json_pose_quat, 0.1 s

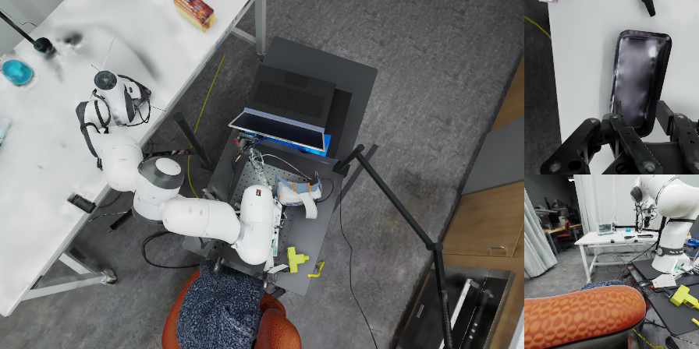R 743 -302 141, 35 -12 -93, 92 -14 37, 44. Camera -43 61 1273, 9 -23 -97, -94 -34 0
{"arm": {"position": [0.743, -0.302, 0.141], "rotation": [0.164, 0.748, 0.636, 0.095], "gripper": 0.044}}

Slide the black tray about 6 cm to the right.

{"arm": {"position": [0.743, -0.314, 0.142], "rotation": [0.141, 0.763, 0.622, 0.102]}}
